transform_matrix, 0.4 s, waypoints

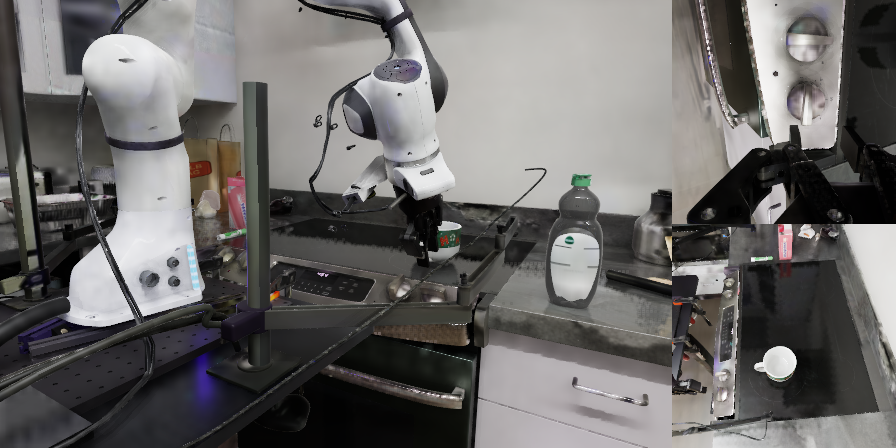R 317 -345 88, 46 1 -89, 89 -3 46, 40. Camera -444 -625 295, 83 52 -19, 53 -85 0
matrix: 0.023 0.889 0.457 0.317 1.000 -0.029 0.006 -0.345 0.018 0.457 -0.889 0.088; gripper: 0.040

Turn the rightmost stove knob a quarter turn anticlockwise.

done
